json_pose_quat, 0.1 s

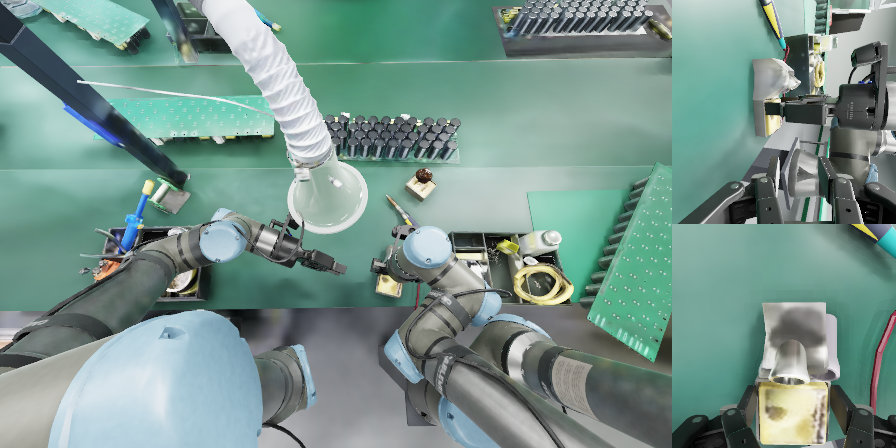R 284 -156 30, 0 0 -100, -25 -97 0, 72. L 287 -4 113, -29 -91 -31, -10 -29 95, 41. Camera 164 3 807, 34 0 -94, -1 -100 0
{"right": {"position": [0.284, -0.156, 0.030], "rotation": [0.002, -0.992, 0.125, 0.000], "gripper": 0.072}, "left": {"position": [0.287, -0.004, 0.113], "rotation": [0.581, 0.800, -0.124, -0.089], "gripper": 0.041}}

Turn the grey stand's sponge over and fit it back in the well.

{"right": {"rotation": [0.003, -0.992, 0.126, 0.000], "gripper": 0.060}, "left": {"rotation": [0.581, 0.799, -0.124, -0.089]}}
